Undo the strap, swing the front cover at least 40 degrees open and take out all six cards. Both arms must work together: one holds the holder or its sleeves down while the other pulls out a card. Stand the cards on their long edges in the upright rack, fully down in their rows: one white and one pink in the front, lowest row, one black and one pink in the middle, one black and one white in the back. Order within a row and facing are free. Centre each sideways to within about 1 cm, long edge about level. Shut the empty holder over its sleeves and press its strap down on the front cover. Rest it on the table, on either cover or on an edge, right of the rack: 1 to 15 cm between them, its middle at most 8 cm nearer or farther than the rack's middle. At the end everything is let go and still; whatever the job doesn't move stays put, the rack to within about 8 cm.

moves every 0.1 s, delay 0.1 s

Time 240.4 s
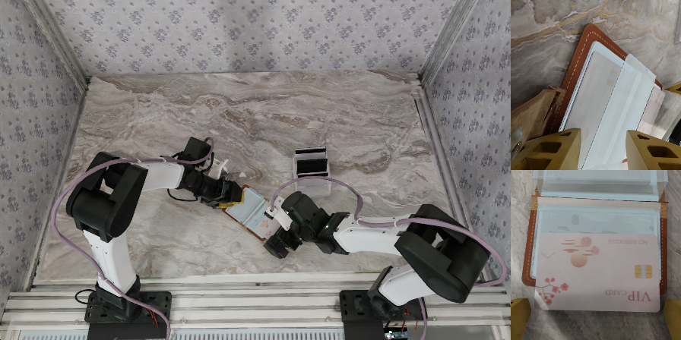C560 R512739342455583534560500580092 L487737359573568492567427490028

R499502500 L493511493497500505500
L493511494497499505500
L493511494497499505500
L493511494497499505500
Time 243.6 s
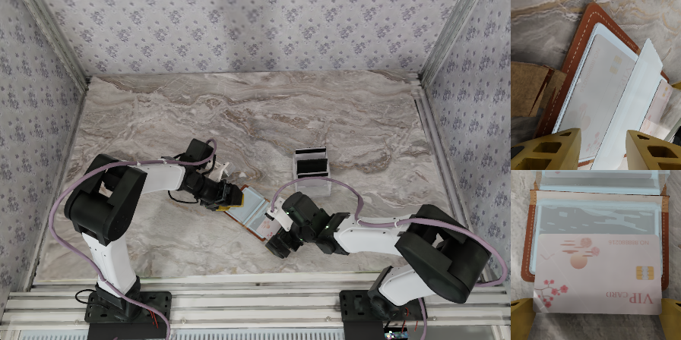C560 R513739342456583533560500580084 L486737357570571491571430491028

R497490503 L498489499
R498493502 L501490501
R499497501 L502492503
L502494504
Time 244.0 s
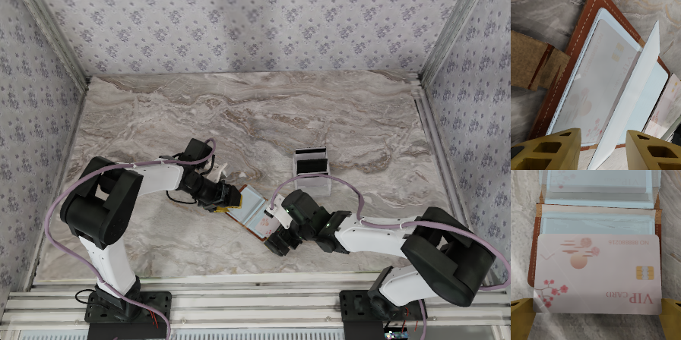C560 R512737342455583534560500580084 L485735355568573490572431493028

L502495504
L503496504
L502496504
L502496504
L503496504
L503496503
L503496503
L502497502
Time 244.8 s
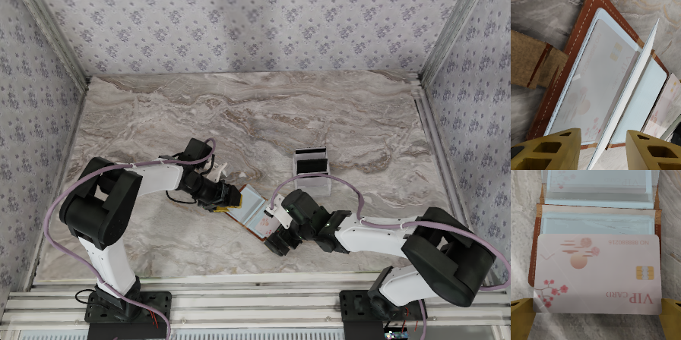C560 R512736342455583534560500580084 L485735355568573490572431493028

L502497501
L502498501
L501499501
hold
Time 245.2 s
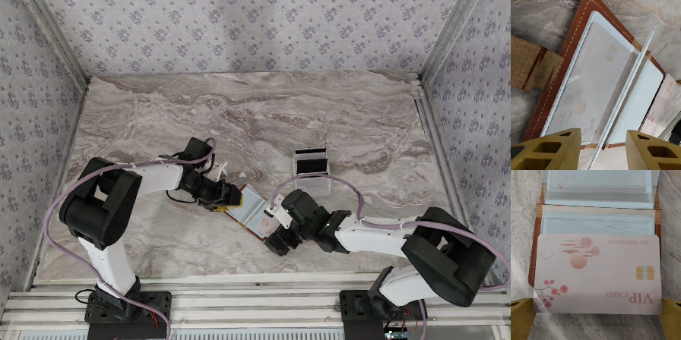C560 R512736342455583534560500580084 L486734356569572490572431492028

hold
hold
hold
R498499501 L508493498500502500515
R497497502 L516485496500504500515
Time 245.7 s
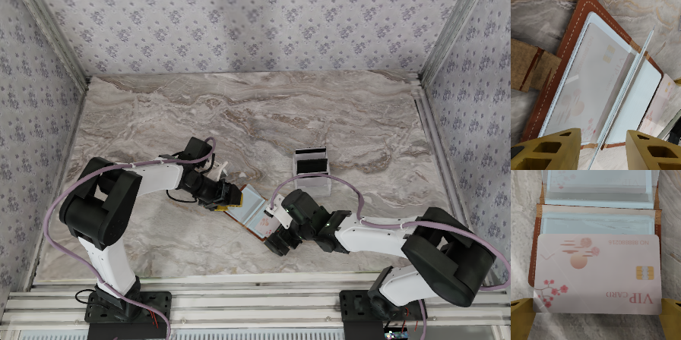C560 R512736342455583534560500580084 L486734356569572490571430492031

R495496502 L522483493500503500508
R496497501 L524486486
R498499500 L521493482497500502500
R500501499498501498500 L520496484497499503500
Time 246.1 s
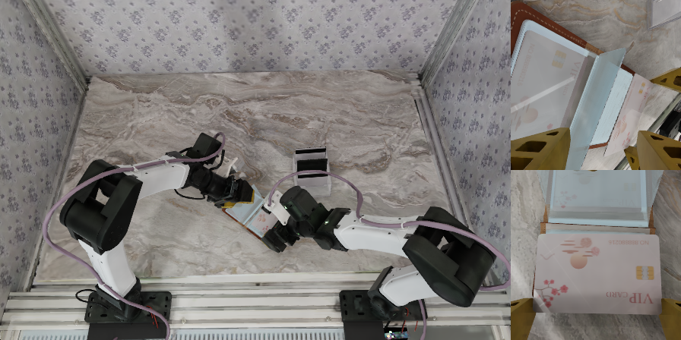C560 R510734344453581535560500580084 L493728354571570489569429488042

R499497499498501497500 L512499492498498503500
R499493500498501497500 L505500499500497503500
R498488501498501497500 L500501505502497503500
R498487501498501497500 L499501506503497503500
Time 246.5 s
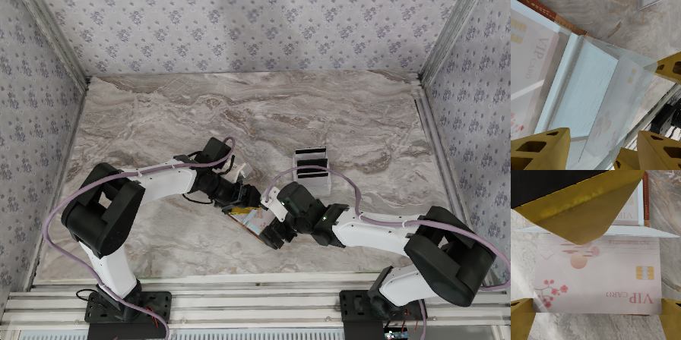C560 R508731346453581535560500580084 L497727350570570485569428491042

R502487498498501497500 L499502505503498503500
R503487496 L499502505503498503500
R504486495 L500502504503499502500
R504484496 L501501503
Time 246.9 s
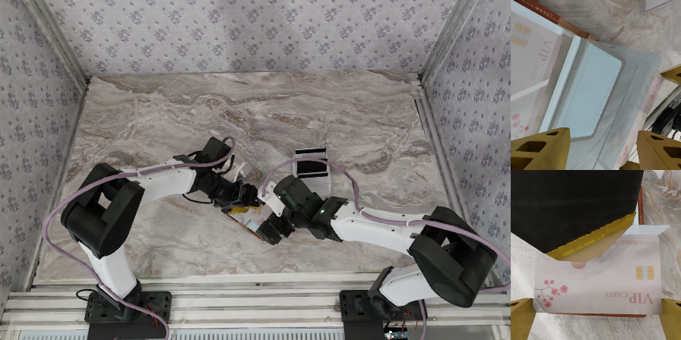C560 R507727346454582534560500580084 L497728351569571487571430491042

R502483498 L501500502
R500485499 L501499502
R499485501 L500501502
R497485502 L500502502
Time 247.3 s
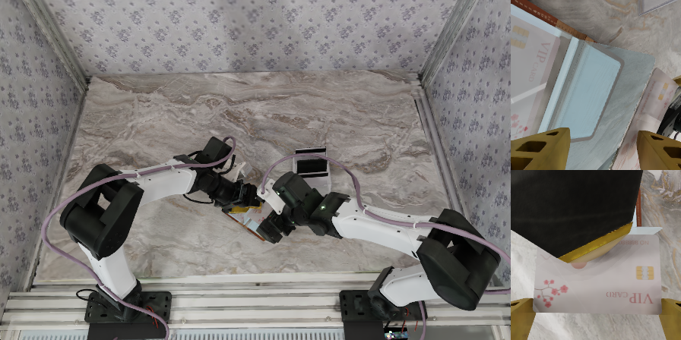C560 R507724346456584533560500580084 L497727351569571488571430490042

R495484503 L499504502
R493483505502500503500 L498504502
R491483506502500503500 L498505501
R489482507502500504500 L497505500
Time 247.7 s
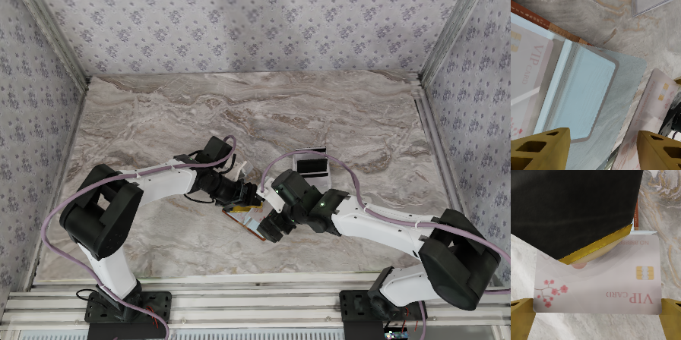C560 R508723346459585532560499580084 L498726351570570488570429489042

R488483507503500505500 L497506500
R488484507503500506500 L497506500
R488484507504500506500 L497506499
R488484507504500506500 L498506499
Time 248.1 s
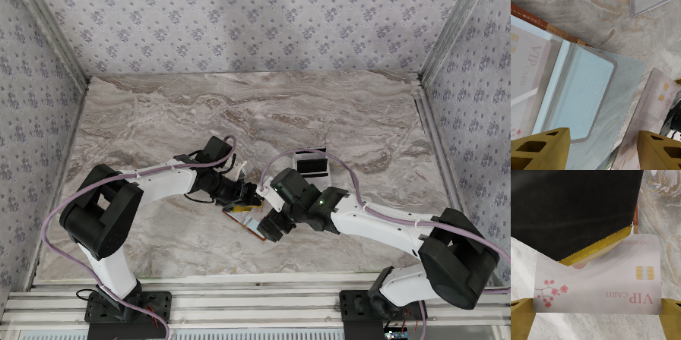C560 R508722346460586532561499580084 L498726351570570488569429489042

R488484507504500506500 L498506499
R488484507504500506500 L498505499
R488485506503500506500 L497505499
R488485506504500506500 L497505499
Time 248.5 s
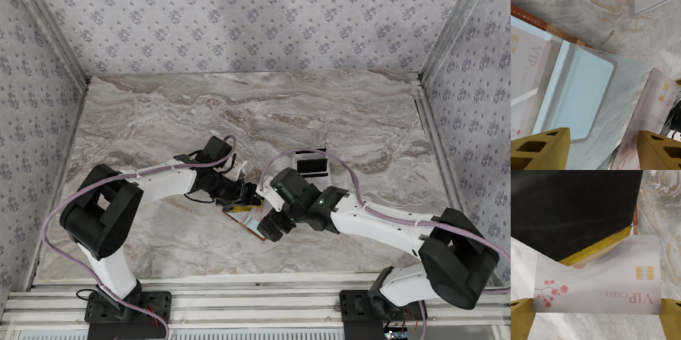C560 R508722346460586531561499579084 L498726351570570488569429489042

R489486506504499506500 L497505499
R489487506504499506500 L498505498
R490488505504499505500 L498505498
R490489505503499505500 L498504498
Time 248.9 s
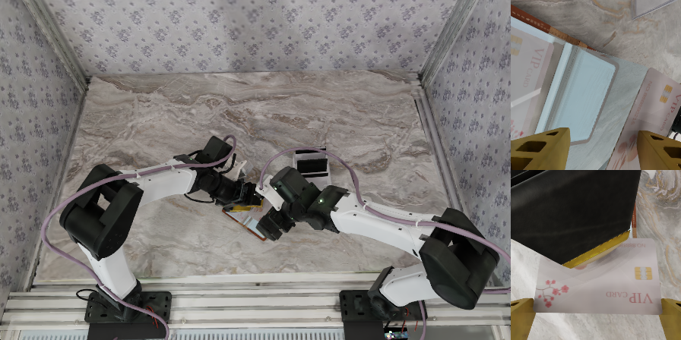C560 R508721347460586532561499579084 L498726352570571489570429489042

R491490505503499505500 L498504498
R491491504503499505500 L499504497
R492492503503499504500 L499503496
R494494502502499503500 L499503497
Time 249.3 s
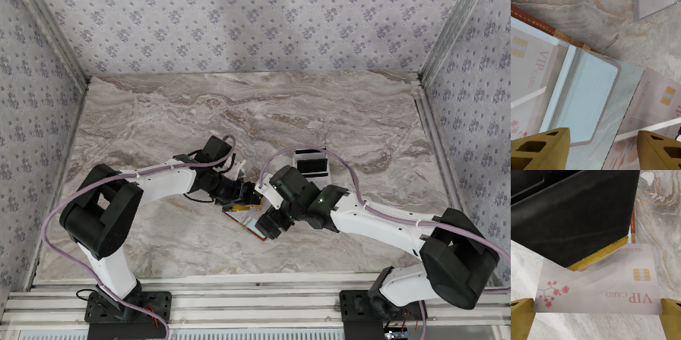C560 R507720347458585533561499579085 L497727352569571490570430489042

R496495501 L500502496
R498497500 L500500496
L501499496
R503503497 L501498496
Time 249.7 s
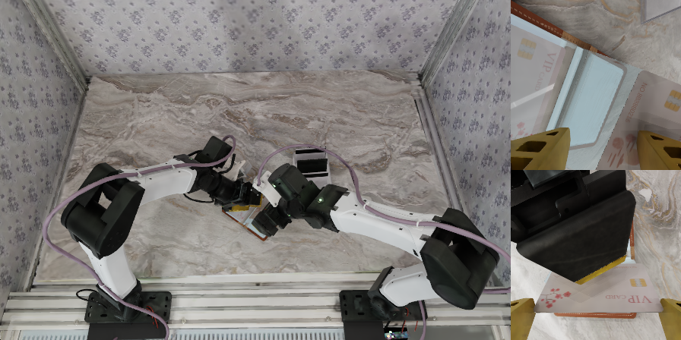C560 R505718349455582535561499579085 L497728353568572490571431489042

R506506496498500498500 L501498496
R508510496497501496500 L501497496
R509512496497501495500 L502496497
R510512497497501495500 L502496497
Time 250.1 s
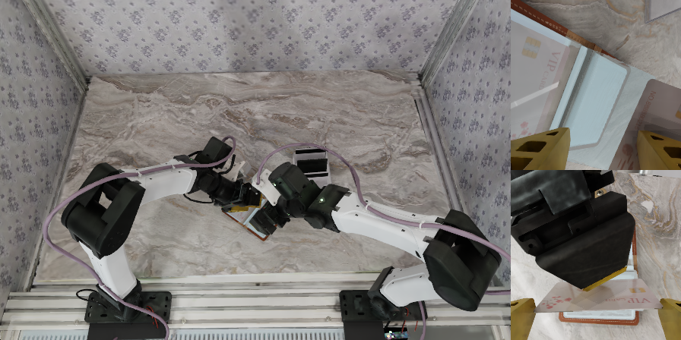C560 R503716349452580535560501580084 L497729352568573490572431490042

R510512497497501495500 L503495498
R509512497497501495500 L503495498
R509511497497501495500 L503495498
R509511497497501495500 L503495498
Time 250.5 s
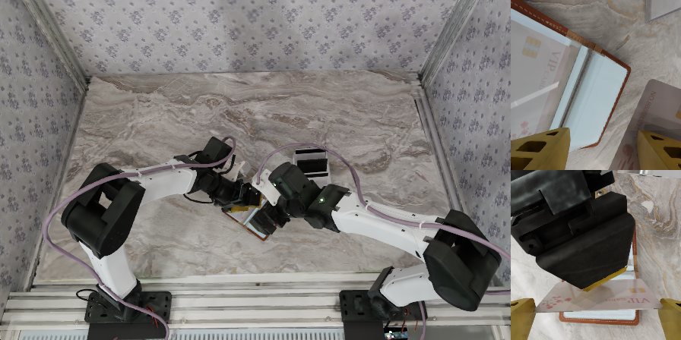C560 R503716349452580535560501580084 L497729352568573490572432490042

R509511497498501495500 L502496498
R508511496498501495500 L502496498
R508511496497501496500 L502496498
R508510496498501496500 L502496499
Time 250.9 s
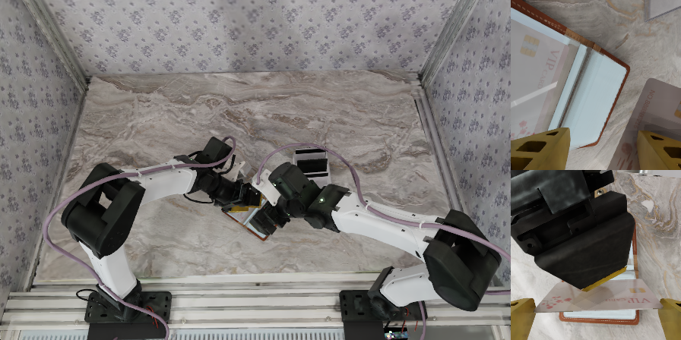C560 R503716349452580535560501580084 L497728352568572489572431490042

R507510496498501496500 L502497500
R506510496498500496500 L501498501
R507509497498501497500 L501498501
R506508498498501497500 L500498502
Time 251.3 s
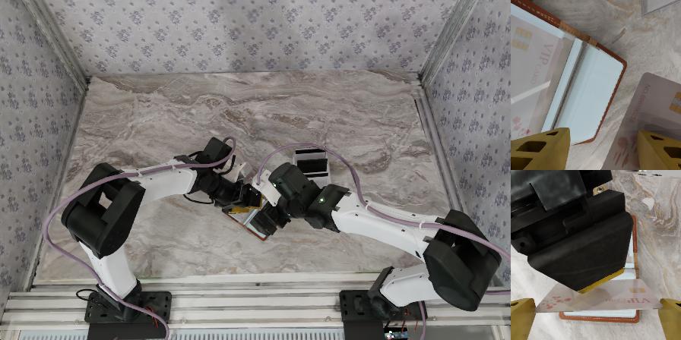C560 R503716348452581535560501580084 L497728351569571488571430490042

R505508497498500497500 L499499503
R503505498 L499499503
R502504499 L499499503
R502503500 L499499503
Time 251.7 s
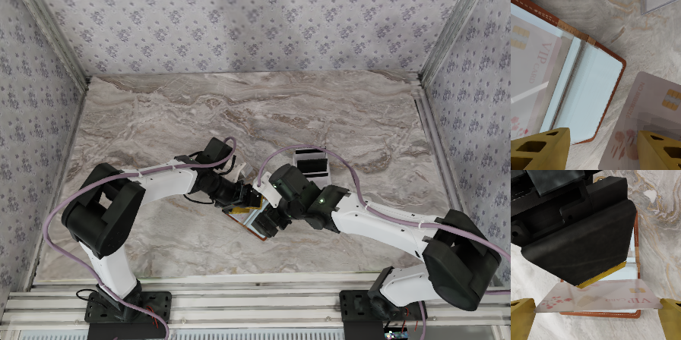C560 R504718348454582533560501580084 L497728351569571487571430490042

L499499503
L499499503
L499499503
L499499503
R508498495 L499499503501499500495
R515496490 L500499502501499500495
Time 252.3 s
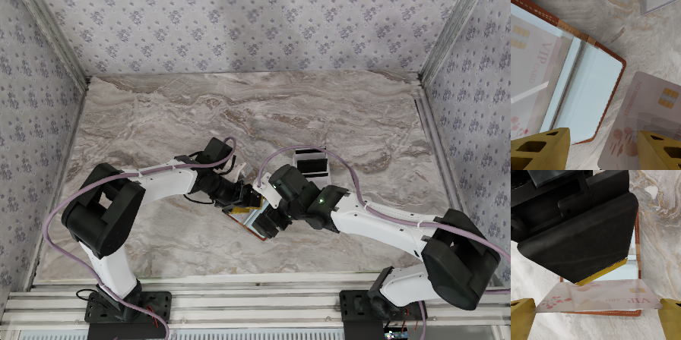C560 R505718347455583533560501580084 L497728351569571487571430490041

R525489496496509497500 L500499502501499500494
R530478506493517495500 L500499502501499500494
R533471518490525491500 L500499502501499500494
R534467524487530490500 L500499501501500500494
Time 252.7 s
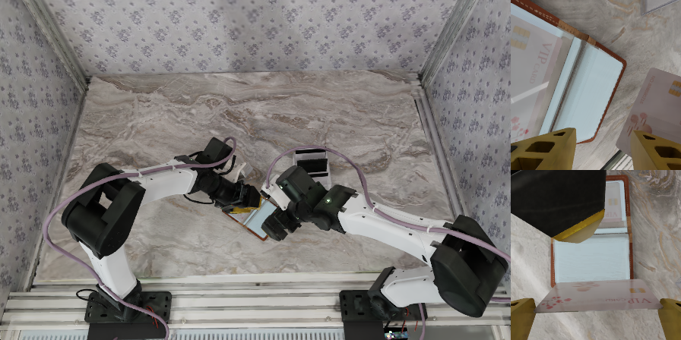C560 R512718346463587531566501575084 L497728351569572488571430490033

R533473526485531488500
R534484523482532486500
R529491519482526488500 L483500511
R524492517484521491500 L467501521
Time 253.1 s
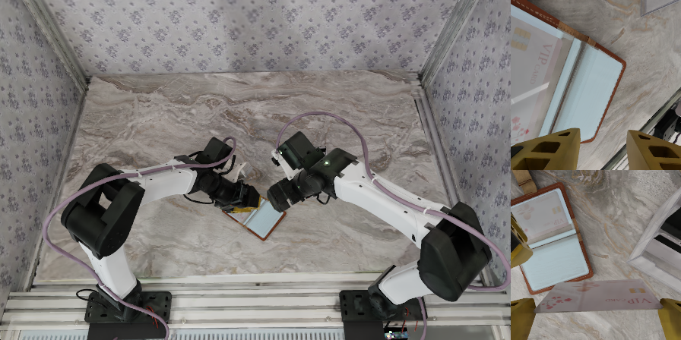C560 R520710357481594528585501552084 L497728351569572488571430490029

R518493518486517494500 L451501529
R513493519487515496500 L447500529499503499500
R508494521487514497500 L460500519498506498500
R505494521487513497500 L471504509496508498500
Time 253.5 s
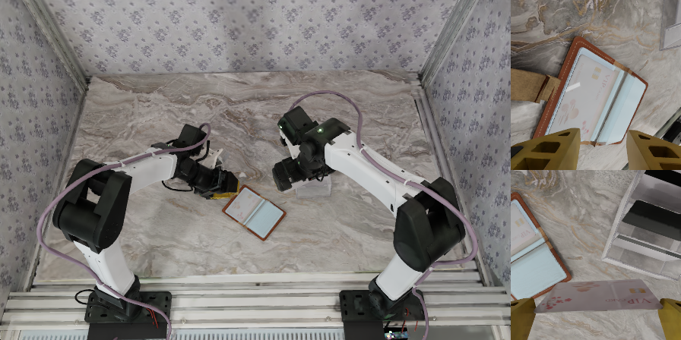C560 R524709365492598520592500538084 L483727362568573495573432492029

R504494521486513498500 L486507496494508498500
R504495520485513498500 L497505491494508497500
R505496518485514498500 L503503490495506497500
R504496516484514499500 L504503493495505497500
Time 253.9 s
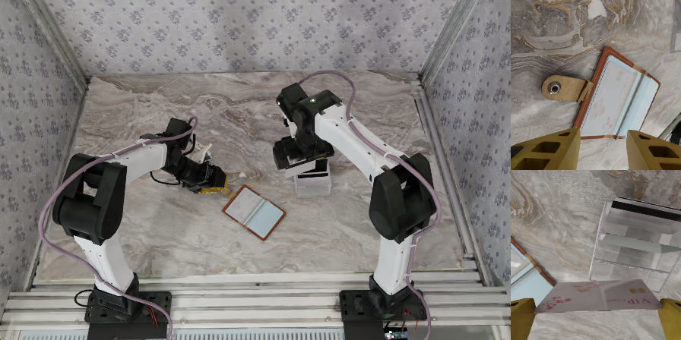C560 R526709377498599512596499527084 L475728365567574494573433490029

R504497513484514499500 L504503495495504497500
R505497512483514499500 L504503495495503497500
R510500504485511499500 L503502496496502497500
R514502497487509499500 L502501496497502498500
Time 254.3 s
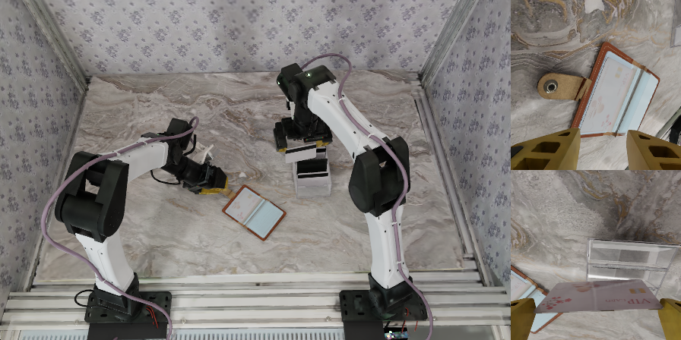C560 R527709389501600502599499513084 L476728364568573491572431489029

R519504488489506499500 L501500498
R519504490492504501500
R512503491494502502500
R506502490495501502500
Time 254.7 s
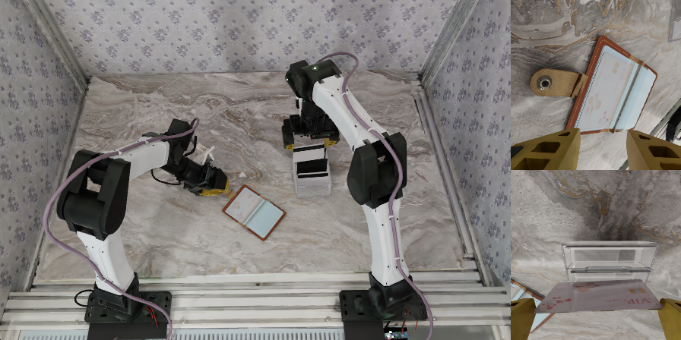C560 R533711389504600494600497507084 L476728364569571488570430489029

R498495493498500503500
R495494494498499503500
R495493494499499503500
R495493494499499503500
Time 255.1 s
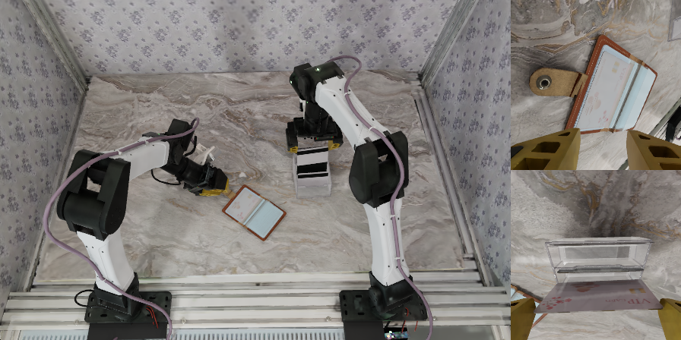C560 R535713389504600492600496506084 L476728363569571488570430489029

R496493495499500503500
R498493496
R499493496
R500493496
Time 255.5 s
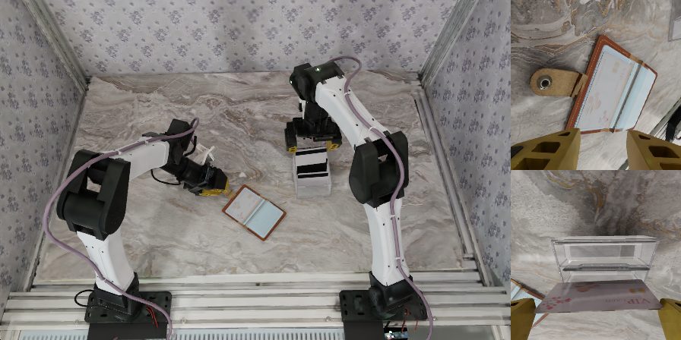C560 R534713388502600491600499506084 L476728364569571488570430489029

R500493497
R501494498
R501497500
hold
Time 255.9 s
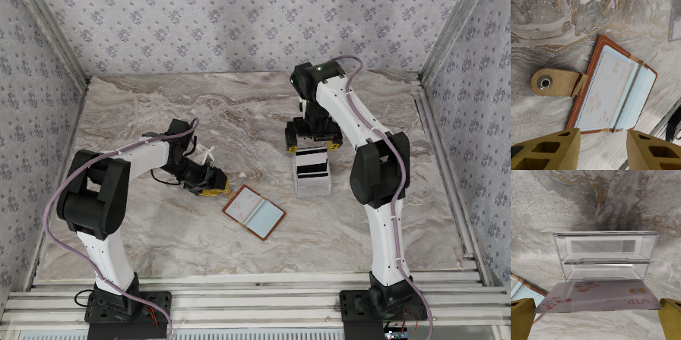C560 R534711387501600491600499506084 L476728364569571488570430489029

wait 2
R502503500502502500500
R504505500504503501500
R504507499505504501500
R503508503507505502500
